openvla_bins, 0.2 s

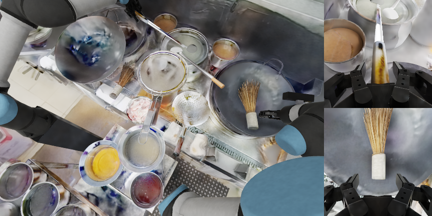R 490 37 684, 4 8 100, 99 13 -5, 69. L -146 -595 992, 58 63 52, -42 77 -48, 51. Camera 929, 0 -37 -93

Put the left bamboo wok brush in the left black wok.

128 128 128 128 128 128 208 125 123 110 128 127 126 154
